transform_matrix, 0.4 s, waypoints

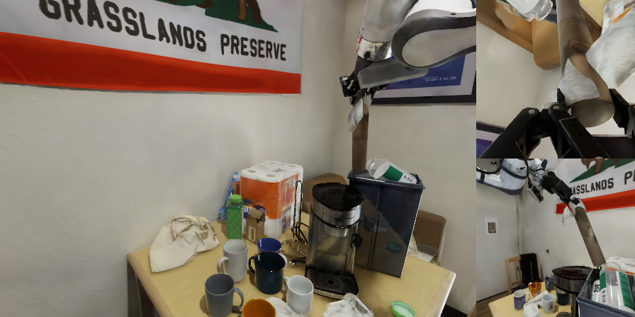R 625 -152 622, 41 -63 -66, 72 67 -19, 45. Camera 299 584 600, 76 -61 -22, -63 -78 0
matrix: -0.558 0.721 0.411 0.625 0.400 0.667 -0.628 -0.152 -0.727 -0.186 -0.661 0.622; gripper: 0.045

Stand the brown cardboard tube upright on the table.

matrix: -0.549 0.776 0.311 0.553 0.489 0.599 -0.634 -0.110 -0.679 -0.196 -0.708 0.587; gripper: 0.005
